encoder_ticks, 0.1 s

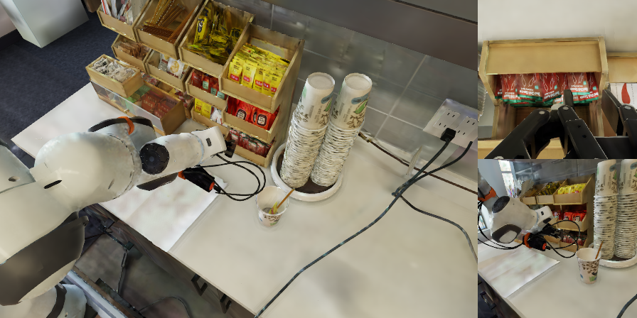R joints 110 -28 -118 -143 15 207 -40, 631 -109 97, 77 2 -64, -2 100 1, 37. Camera 170 -472 836, 47 32 -82, 57 -83 0
3300,1731,707,424,2219,4409,1598,37

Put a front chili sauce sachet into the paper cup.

3314,1717,695,432,2217,4423,1595,37
